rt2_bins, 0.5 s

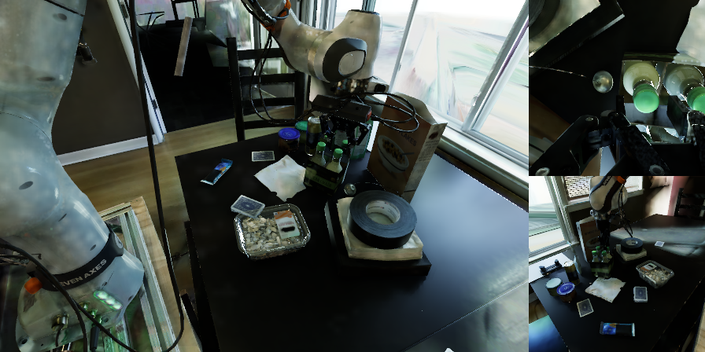R 662 28 175, 0 -1 -100, -40 91 -1, 46. Camera 146 -405 618, 39 66 -65, 85 -53 -3

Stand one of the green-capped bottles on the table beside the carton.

0 128 128 114 128 128 128 122
